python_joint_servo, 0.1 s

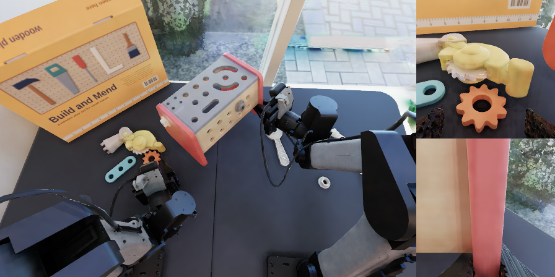R joints 1 114 42 52 -46 -13, 439 -105 82, 65 72 -25, 74 -68 -2, 13. L joints -48 95 3 49 -67 -41, 244 188 36, 87 39 -29, 41 -91 0, 66. Camera 97 5 614, 39 5 -92, 5 -100 -3
right.servo_j([0.017, 1.983, 0.729, 0.913, -0.796, -0.225])
right.gripper.move(0.013)
left.servo_j([-0.844, 1.666, 0.045, 0.850, -1.163, -0.724])
left.gripper.move(0.066)

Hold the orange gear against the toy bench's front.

right.servo_j([0.017, 2.045, 0.702, 1.001, -0.786, -0.225])
right.gripper.move(0.000)
left.servo_j([-0.804, 1.689, 0.035, 0.934, -1.113, -0.660])
